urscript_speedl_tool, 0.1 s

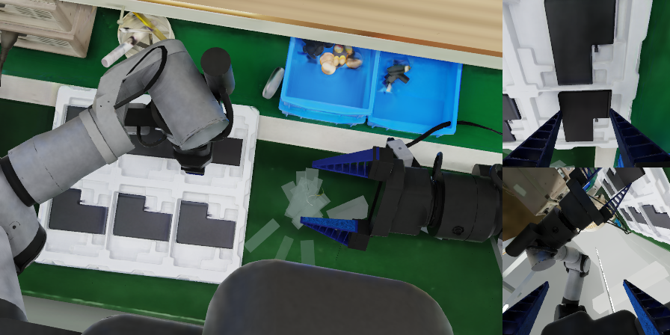R 82 953 112, -99 0 16, -10 78 -62, 102. L -73 1113 215, -1 100 0, 12 0 99, 66. Camera 1137, 0 99 15, 100 0 0

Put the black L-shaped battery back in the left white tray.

speedl(in_tool([0.000, 0.000, 0.000, 0.00, 0.00, 0.00]), a=5) # right
rq_move(0) # right
speedl(in_tool([0.001, -0.002, 0.014, 0.00, 0.00, 0.00]), a=5) # left
rq_move(123) # left
